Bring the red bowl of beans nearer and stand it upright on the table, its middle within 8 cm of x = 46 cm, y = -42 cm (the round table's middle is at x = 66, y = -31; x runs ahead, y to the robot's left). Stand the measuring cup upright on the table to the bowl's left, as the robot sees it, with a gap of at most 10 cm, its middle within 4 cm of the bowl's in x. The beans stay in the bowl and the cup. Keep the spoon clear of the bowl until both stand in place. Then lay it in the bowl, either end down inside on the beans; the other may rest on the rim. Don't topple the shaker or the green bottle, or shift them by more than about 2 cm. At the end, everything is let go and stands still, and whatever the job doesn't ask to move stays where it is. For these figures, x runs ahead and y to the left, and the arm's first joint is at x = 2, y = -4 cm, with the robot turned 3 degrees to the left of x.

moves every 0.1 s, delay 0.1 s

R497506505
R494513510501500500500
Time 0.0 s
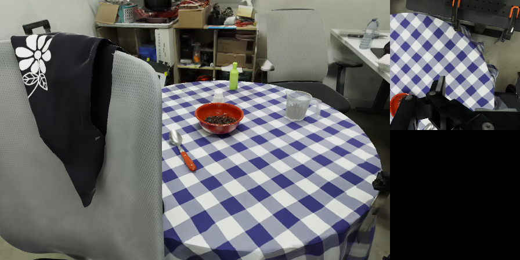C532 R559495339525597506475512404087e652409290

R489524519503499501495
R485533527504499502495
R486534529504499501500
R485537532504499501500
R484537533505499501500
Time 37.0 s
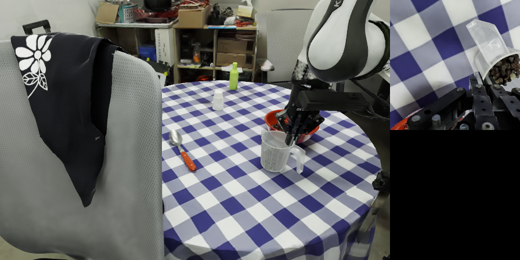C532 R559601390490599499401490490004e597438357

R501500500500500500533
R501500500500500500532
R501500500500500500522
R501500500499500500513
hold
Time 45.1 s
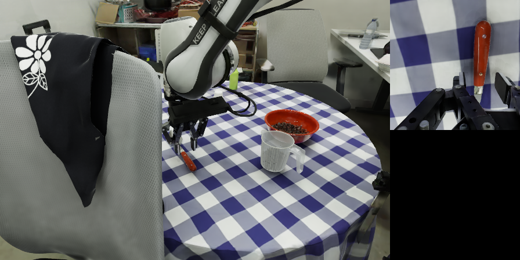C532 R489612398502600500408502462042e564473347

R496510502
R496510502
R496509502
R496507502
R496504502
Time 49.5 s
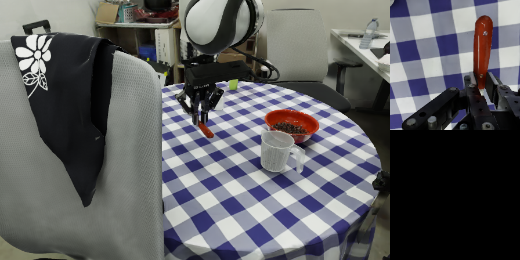C532 R500590400500600500408500462016e573450346

R501499502
hold
hold
hold
hold
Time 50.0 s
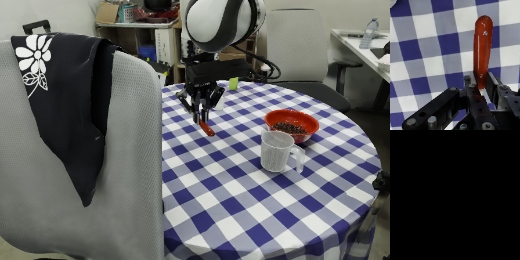C532 R500589401500600500407500462016e573450346

hold
R508501501498502499490
R516500502497503499490
R530499504495505499490
R542497506493507499490
R544495505493507499490
R547493504492508499490
R546491500491508499490
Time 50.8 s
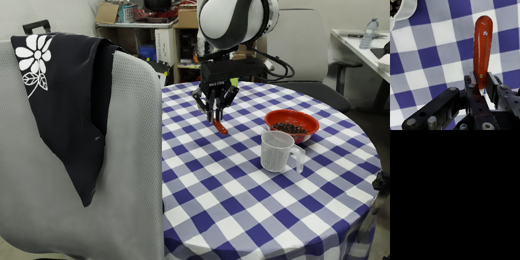C532 R512590404501600495405500469016e577448348

R547491498490508499490
R535491495492506499490
R536491495491506499490
R537491494491506498490
R542491495490507498490
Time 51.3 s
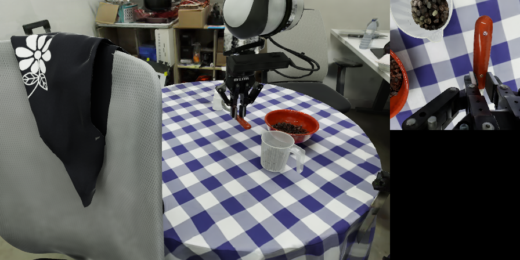C532 R529589407502599487402499479016e585443352

R534491496491506499490
R535491497491506499490
R537491497491507499490
R541491498490508499490
R532491497492506500490
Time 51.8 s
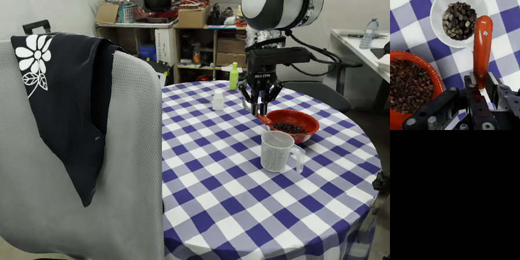C532 R543589408502598480401499487016e590440354

R534491499492506500490
R536492499491507499490
R541492499490508499490
R533492500492506499490
R534500501492506499490
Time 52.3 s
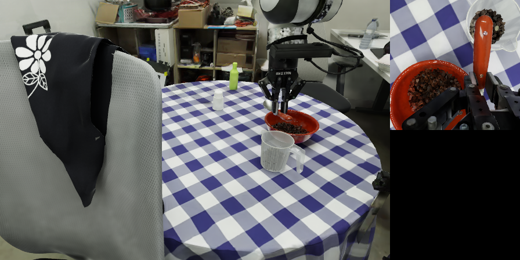C532 R557588410500596472400499496016e597439357

R533507500491507499490
R531512500491507499490
R523520501493505499490
R514525501495503500490
R506527501496501500490
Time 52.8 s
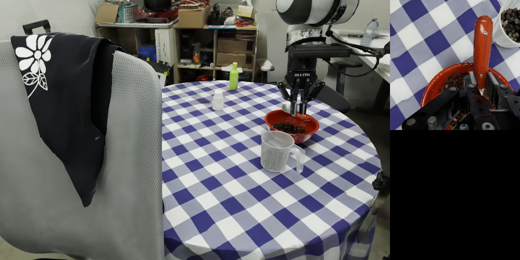C532 R570591410499594465400500504016e602440361

R500526503
R497523507
R496517509
R496515510
R495514510
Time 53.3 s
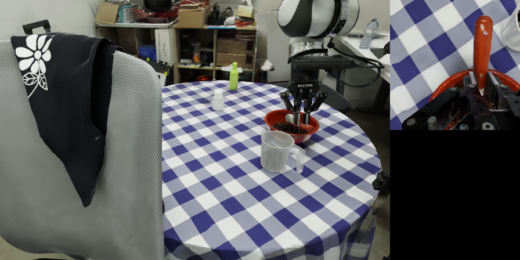C532 R573598408500593462400501504016e601444364

R495515510
R495516509
R495517509
R495514508
R495511508
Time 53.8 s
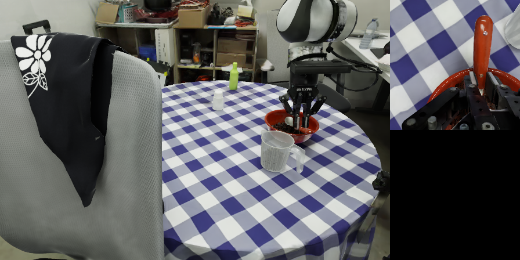C532 R573601408500593462400501504016e601446365

R495509509
R495507509
R495506509
R495506507
R496505504
